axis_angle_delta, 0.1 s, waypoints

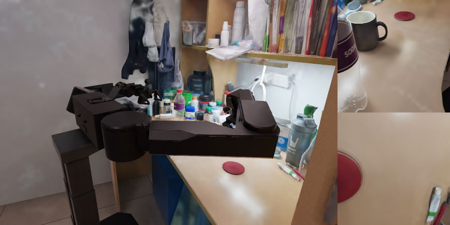R 642 -248 149, 29 -12 -95, 91 -26 31, 99. L 540 298 181, 15 -95 -27, -99 -16 0, 99. Base. Camera -109 -697 540, 57 75 -34, 80 -60 0

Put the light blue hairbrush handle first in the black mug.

right position: 0.0 0.0 0.0; rotation: 0.19 -0.51 0.84 0.1; gripper: 9.9
left position: 0.0 -0.1 0.0; rotation: -0.25 -0.06 -0.97 0.4
base: 1.3 -0.7 0.6
